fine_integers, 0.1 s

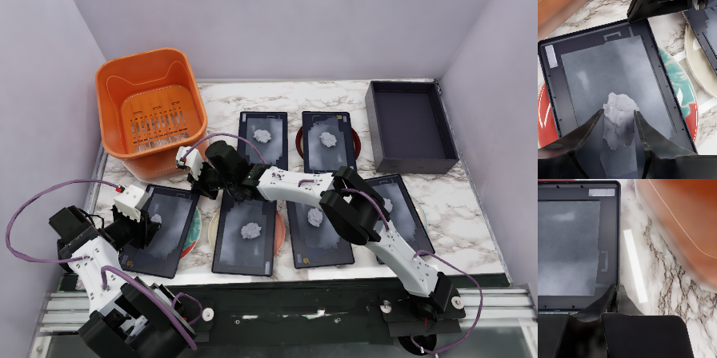R 327 267 48, 19 87 -46, 98 -21 0, 2. L 217 352 89, 74 -45 -51, -49 -87 6, 29. Camera -102 76 851, 49 -2 -87, -4 -100 0
32704,26726,4777,-17423,-14081,-10616,235,21718,35211,8927,24229,-5952,13605,2855

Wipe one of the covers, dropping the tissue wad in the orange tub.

32876,26616,4875,-17415,-14064,-10591,0,24685,39008,7533,24701,-6468,14205,2376
